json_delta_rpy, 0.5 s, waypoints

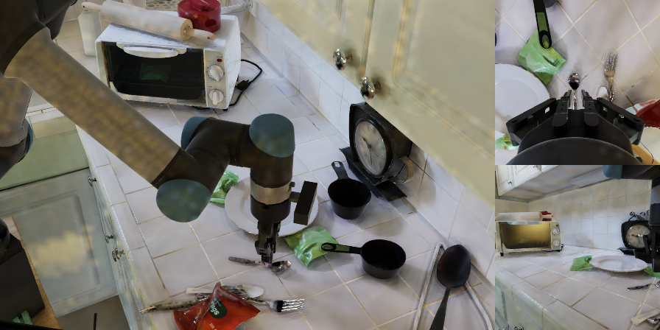R 349 -514 57, -1 1 -100, -92 -39 0, 22. Camera -287 -983 903, 60 50 -62, 63 -78 -1

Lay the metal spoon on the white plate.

{"arm": {"position": {"x": -5.0, "y": 24.0, "z": -35.8}, "rotation": {"roll": -0.2, "pitch": -0.1, "yaw": 0.0}}}
